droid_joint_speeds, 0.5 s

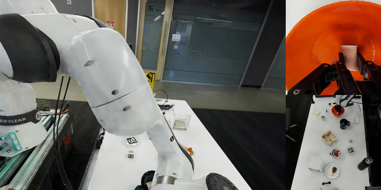R joints -42 64 8 -86 -13 151 -71, 557 -384 28, 2 0 -100, -70 71 -2, 26. Camera 348 -519 615, 19 90 -38, 98 -16 10

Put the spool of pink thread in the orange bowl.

[0.01, 0.00, -0.01, 0.00, 0.01, -0.02, -0.01, 1.00]
